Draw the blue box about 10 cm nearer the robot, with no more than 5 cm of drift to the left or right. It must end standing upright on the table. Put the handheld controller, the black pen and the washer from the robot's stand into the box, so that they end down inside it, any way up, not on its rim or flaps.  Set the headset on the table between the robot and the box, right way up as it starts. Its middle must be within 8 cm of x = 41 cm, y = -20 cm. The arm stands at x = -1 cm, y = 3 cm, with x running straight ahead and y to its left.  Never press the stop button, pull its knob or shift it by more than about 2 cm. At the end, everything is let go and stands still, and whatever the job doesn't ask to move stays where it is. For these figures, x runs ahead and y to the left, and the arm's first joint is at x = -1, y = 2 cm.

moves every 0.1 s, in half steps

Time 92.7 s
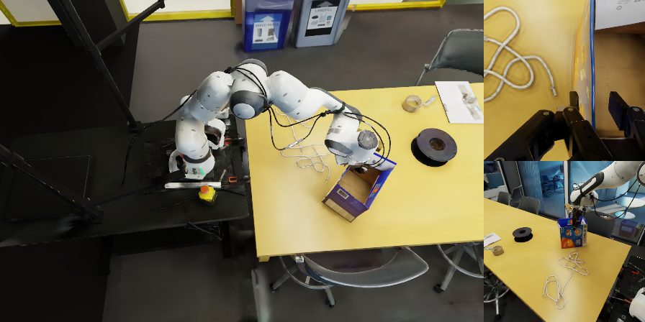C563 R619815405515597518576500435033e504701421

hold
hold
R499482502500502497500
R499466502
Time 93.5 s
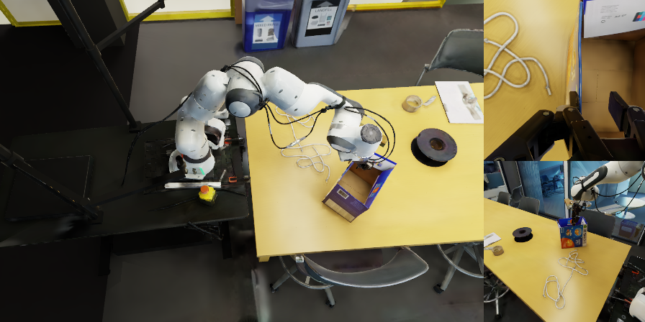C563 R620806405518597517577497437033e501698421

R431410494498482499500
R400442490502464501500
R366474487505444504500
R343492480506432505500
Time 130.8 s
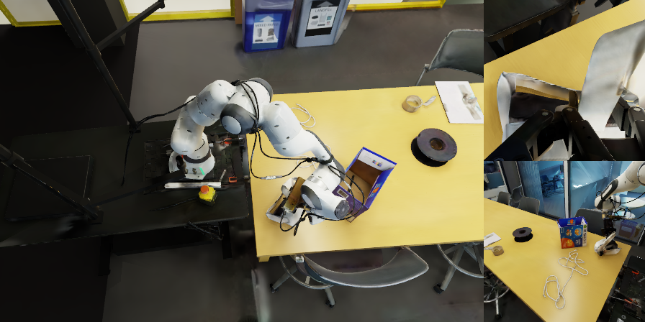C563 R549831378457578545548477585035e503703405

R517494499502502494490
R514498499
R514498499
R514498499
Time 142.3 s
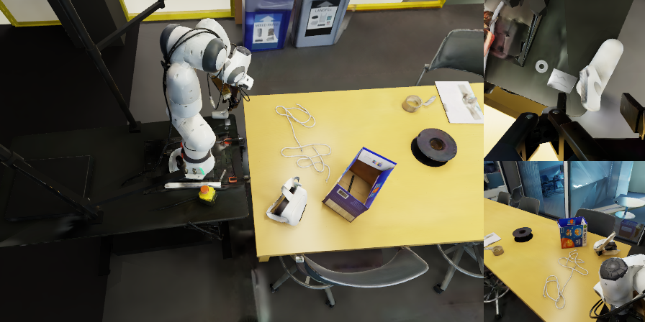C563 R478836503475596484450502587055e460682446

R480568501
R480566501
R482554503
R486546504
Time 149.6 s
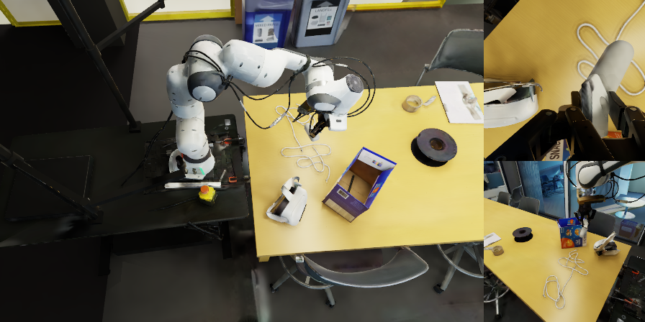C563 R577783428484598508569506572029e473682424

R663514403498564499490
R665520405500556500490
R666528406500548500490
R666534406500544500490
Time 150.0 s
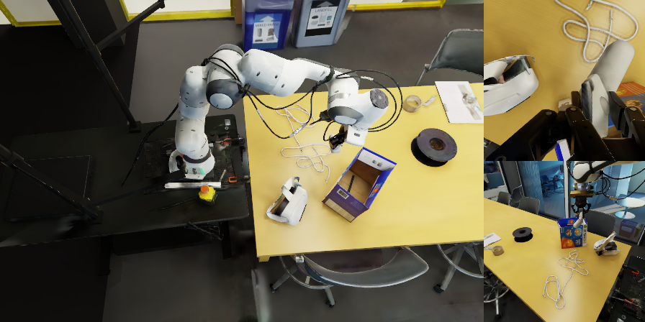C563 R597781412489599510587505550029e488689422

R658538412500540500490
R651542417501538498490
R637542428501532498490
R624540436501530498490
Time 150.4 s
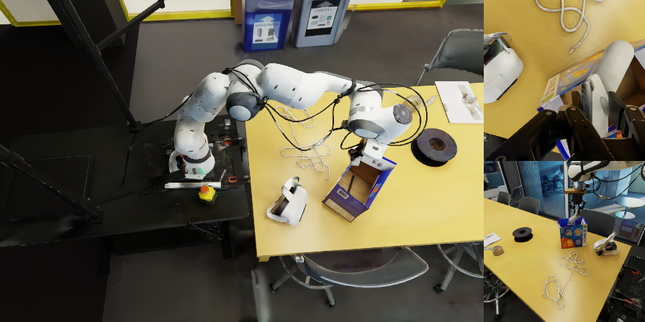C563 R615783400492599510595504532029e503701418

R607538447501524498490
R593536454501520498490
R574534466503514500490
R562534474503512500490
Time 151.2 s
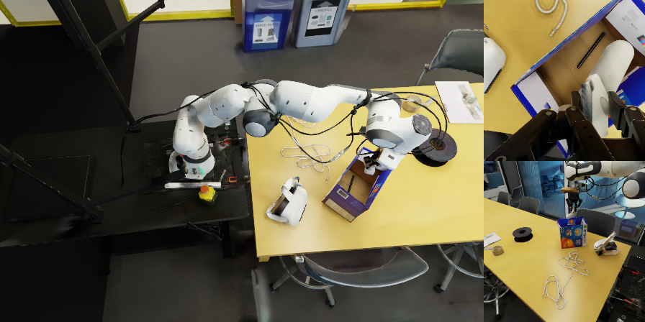C563 R628784392494599510598504521029e515716413

R518530497
R515532497
R512530495
R508522497
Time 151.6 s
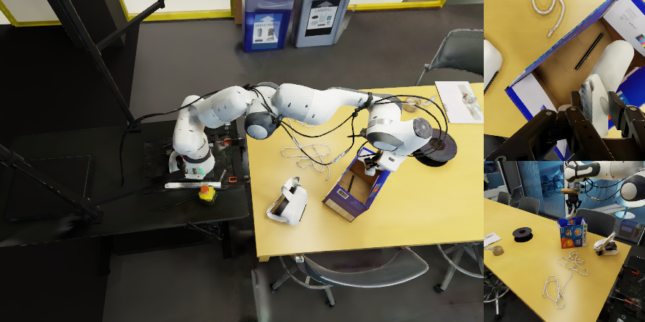C563 R629787392494599511598504520029e517719413

R507510498
R504498501
R502492501
R499492502
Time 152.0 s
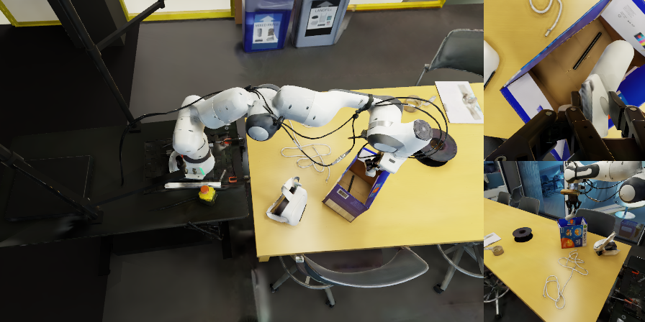C563 R631788391494599512598503520029e518721412

R497496500
R494500500
R494500500
R494500500
R494500500
R494500500
R494500500
R494500500
R496500502
R496498502
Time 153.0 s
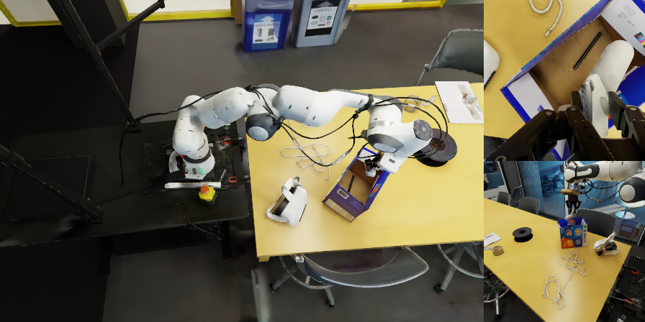C563 R630788391494599512598504520029e518720412

hold
hold
hold
hold
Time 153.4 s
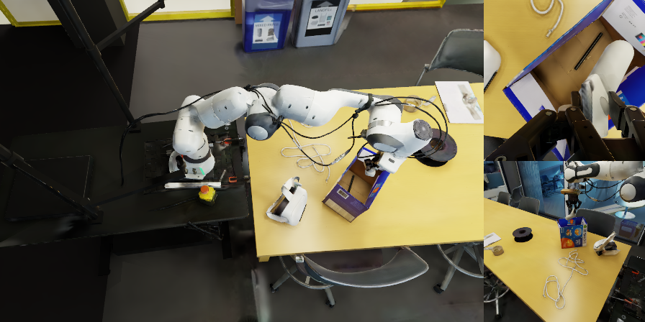C563 R630788391494599512598504520029e517720412

hold
R503518500
R503532500498496499490
R503558500498494499490
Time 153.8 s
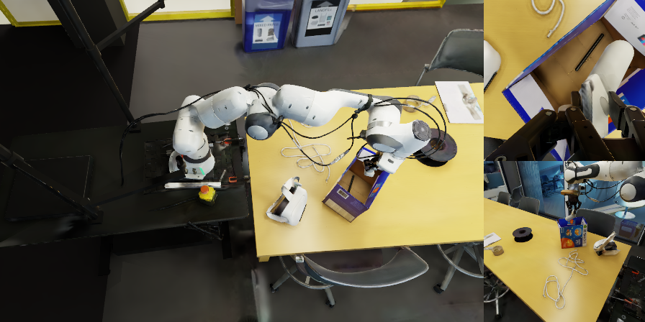C563 R630790392493599512598504521029e517720413

R503580500498494499490
R501600498500492500490
R503614497500492500490
R507622498500490500490
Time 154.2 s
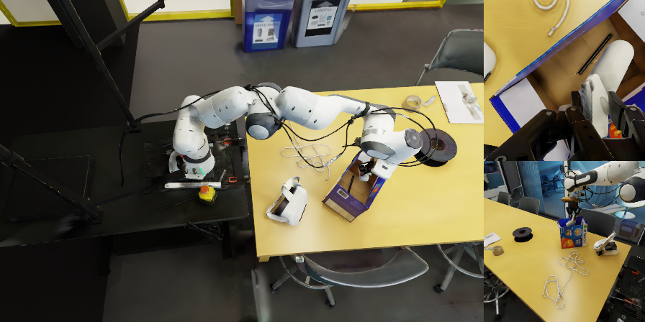C563 R628804392492599512597505525029e518720413

R508626499500490497490
R511626502500490497490
R513624503500490497490
R513612503501490498490
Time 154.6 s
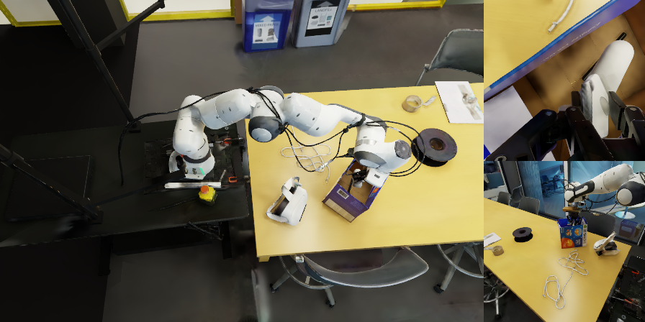C563 R627822392490599511595506529029e520725413

R514602502503492497490
R514590502501496498490
R513580503503500500490
R510574506503504500490
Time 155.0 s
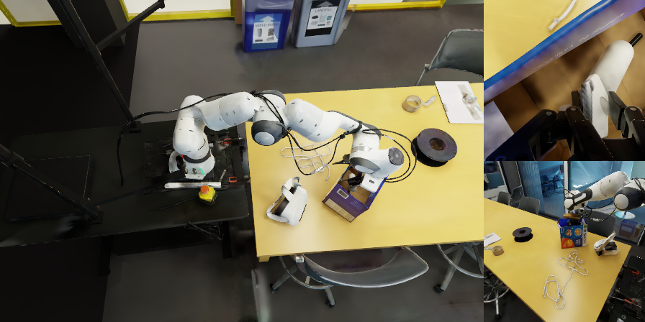C563 R626835392488599511595508532029e523730413

R512570508504504501490
R508564507506510505490
R505558507508514509490
R507546504506516511490
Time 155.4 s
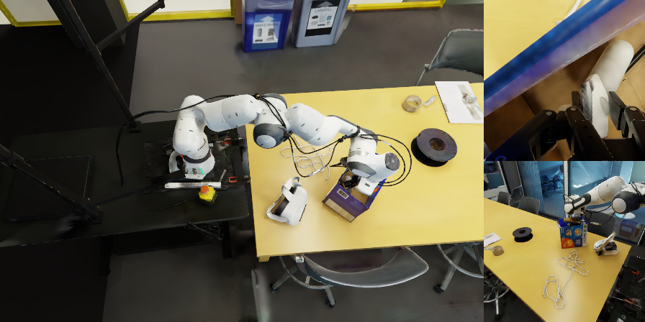C563 R623843393485598513595511529029e524735413

R506536502506516511490
R510522504505512507490
R513514503505510504490
R515508505503508503490
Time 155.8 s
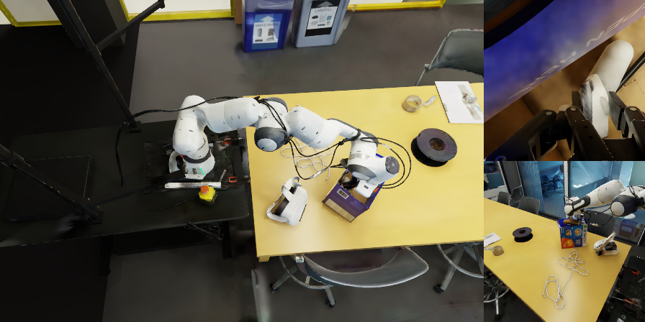C563 R623846393482597514596514526029e525739412

R513506503504506501490
R513506503504506501490
R513506503504506501490
R514504502
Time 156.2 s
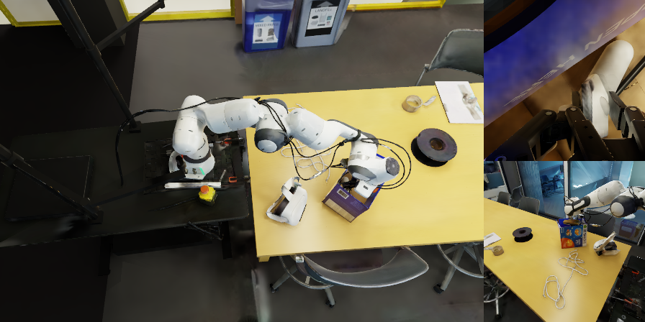C563 R622847394481597516596515525029e525740412

R518498500
R520492499
R516486500
R510488501
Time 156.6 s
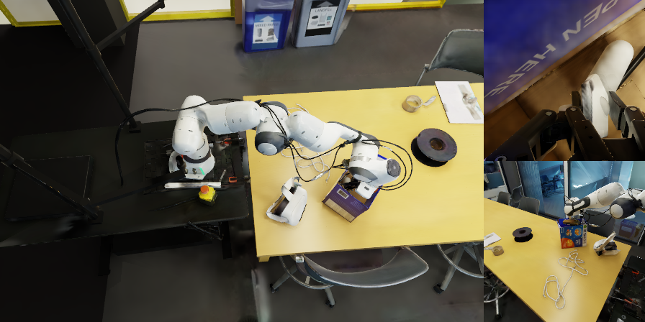C563 R624848394482597517596514523029e526743411

R504492501
hold
R496502499
R496502499
R496502499
R496502499
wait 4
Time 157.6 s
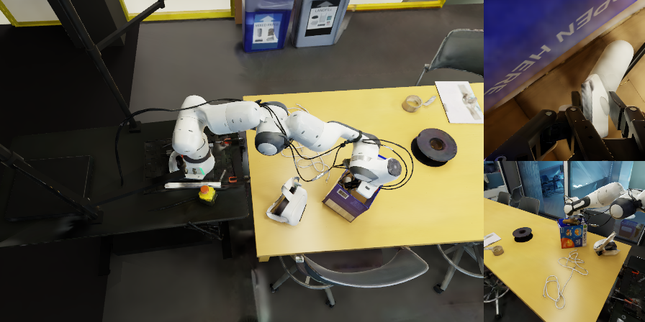C563 R625847394482597517596514523029e526743411

hold
R498498499500498500514
R500498500500498500514
R500496500500498500514
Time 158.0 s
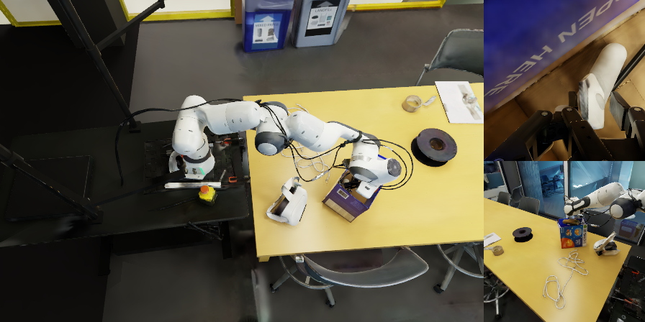C563 R624847394482597517596514523039e526743411

R500496500500498500508
hold
hold
hold
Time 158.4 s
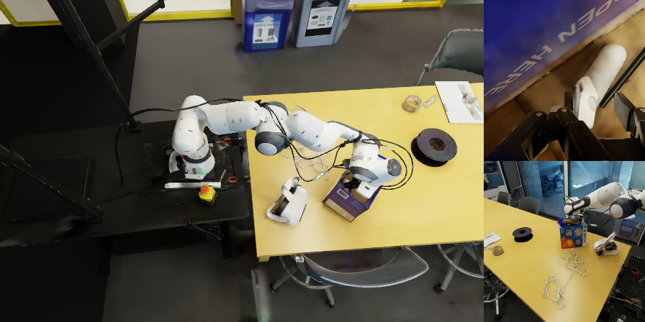C563 R625847394482597517596514523043e526743411

hold
hold
hold
hold
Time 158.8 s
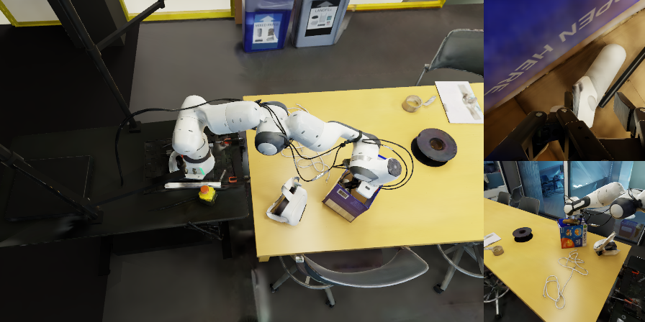C563 R625847394482597517596514524043e526742411

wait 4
R503486503495494493500
R505472507492488485500
R507452504492486482500
R503438503492488485500
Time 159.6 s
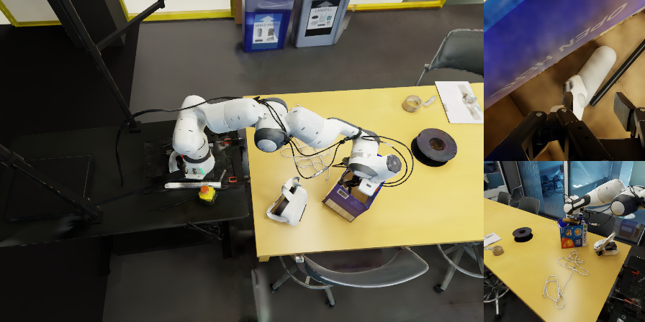C563 R627843395486598515595509529043e525737412

R500428494492490488500
R499424486492492488500
R502412483491498489500
R502402483491504492500
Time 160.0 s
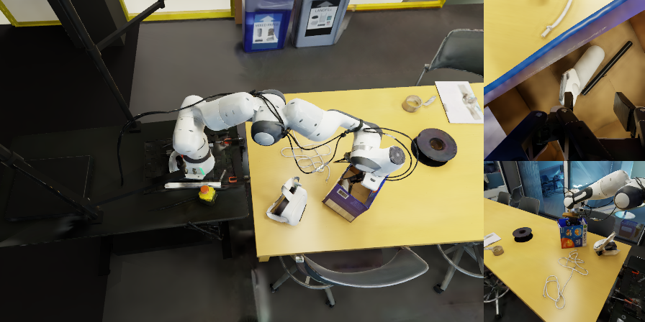C563 R628829394491599514595504531043e522728413

R502386486491508492500
R500374487490510494500
R496366489491514495500
R498362490490516496500
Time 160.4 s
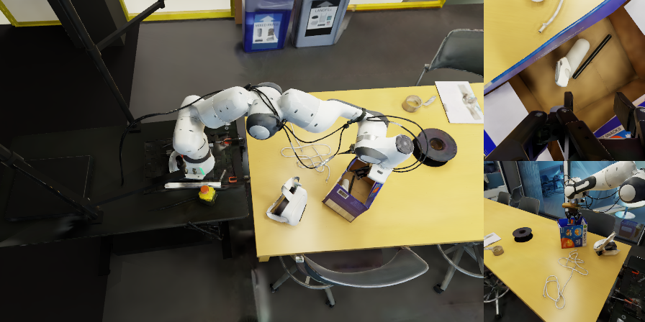C563 R630809393497599512596500528043e517719414

R482372503490510496500
R471380515490504496500
R437418546491480498500
R402450574493458499500
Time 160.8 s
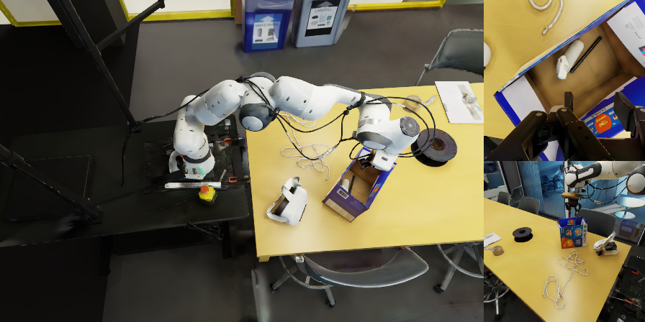C563 R627791396499600509595498532043e510709417

R371480597494440500500
R356496608494432498500
R348502612495428496500
R344502613494426495500
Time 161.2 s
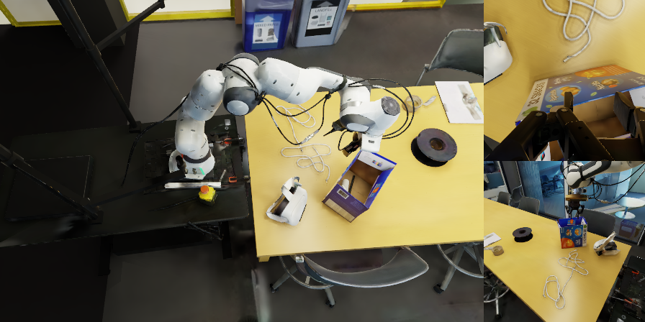C563 R611789411494600507582500558043e498696422

R342502609495426493500
R345502606495424490500
R345510599495424490500
R348516593495424490500
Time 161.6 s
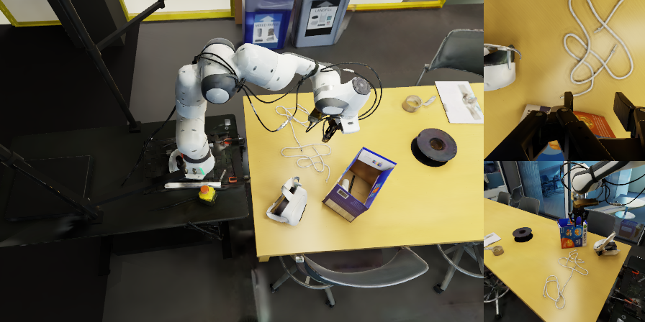C563 R589789429491599505553501584043e480685425

R353526584495422493500
R359532577494422495500
R365540571494422495500
R369546566495422496500
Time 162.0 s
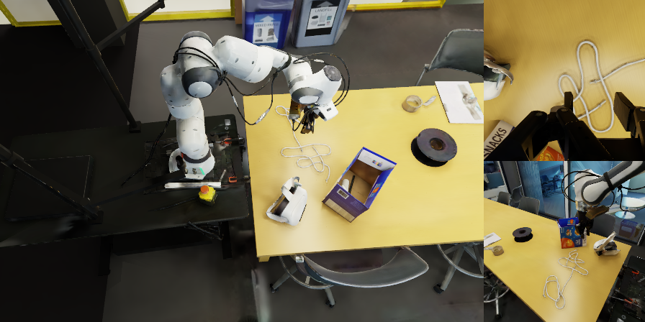C563 R563795444487599499511502599043e463680427

R371550563495422496500
R373552562497422495500
R373552562497420495500
R373552562497420495500
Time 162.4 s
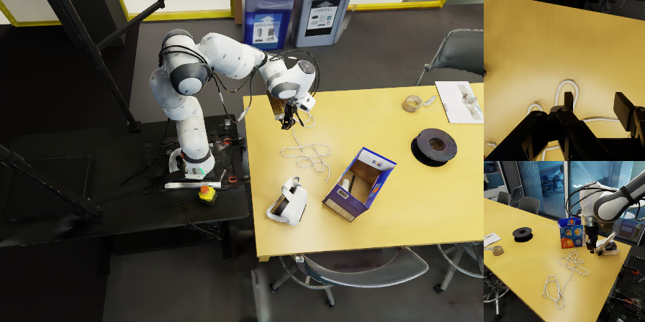C563 R541804455484599493471502596043e453678427

R375550561497420495500
R378550564497420495500
R381550564498420493500
R383550565500420494500
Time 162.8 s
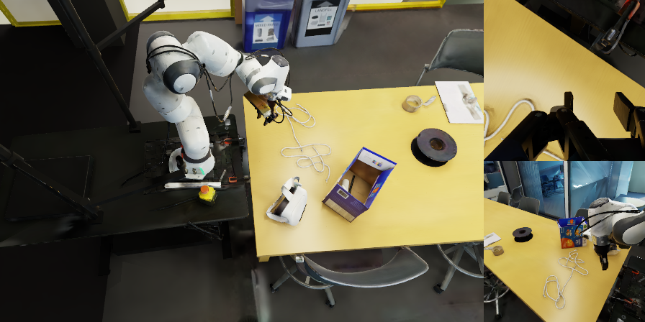C563 R519812465485598485435502576043e444678427

R383550568501420496500
R383550571501422496500
R385552575503422497500
R385552578504424498500
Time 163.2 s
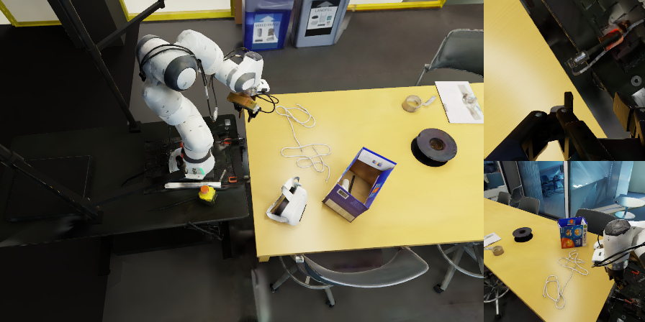C563 R501820473490597478412502548043e440678427

R399556571504430501500
R414562563506436502500
R431576552506454502500
R441588544507472504500
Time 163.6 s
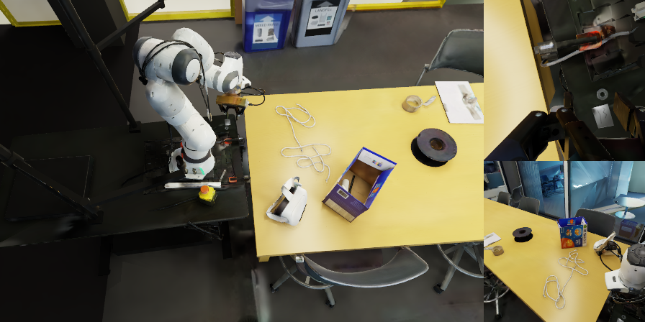C563 R484829480498597475401501514043e442678430

R454598532506486502500
R463604524506494502500
R470598522
R476590522506502502500
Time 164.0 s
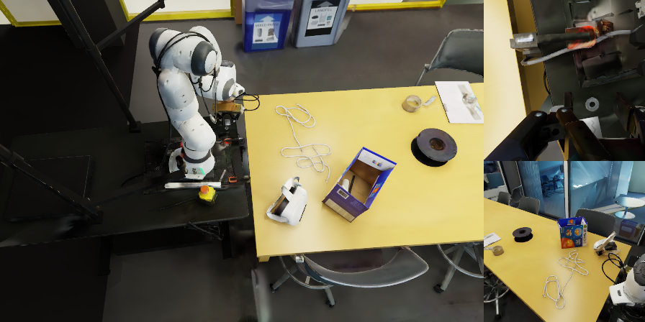C563 R479842479499597474400501508043e453680440

R481572525507504504500
R488554529509506502500
R497534534509506502500
R503520537508504499500
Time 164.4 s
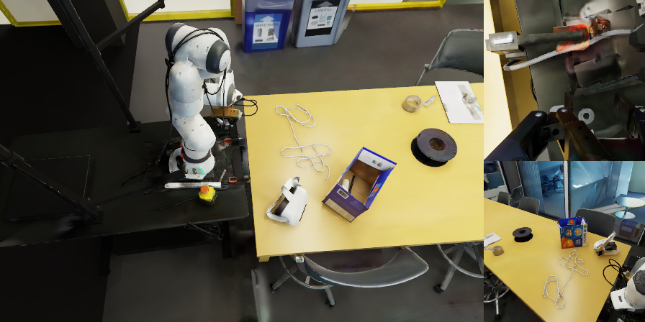C563 R476849478498596474400500508043e463682446

R505512536508504499500
R505508534508504499500
R505506534508504499500
R504506532508504499500
